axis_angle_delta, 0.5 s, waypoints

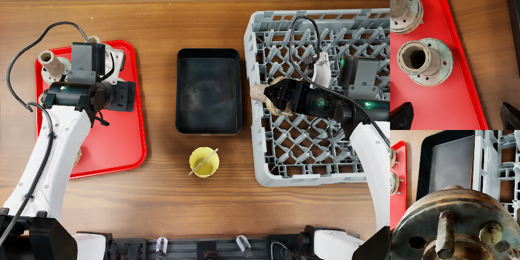R 350 -186 195, 48 54 -69, 8 -81 -58, 93. L 374 210 179, 46 -8 -89, -18 -98 0, 76. Camera 42 30 909, 30 -1 -95, -3 -100 0

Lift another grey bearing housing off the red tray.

right position: 0.5 -4.5 2.0; rotation: -0.79 -0.16 0.58 17.1; gripper: 5.2
left position: 4.8 4.1 -0.4; rotation: -0.05 -0.11 0.99 10.4; gripper: 7.6
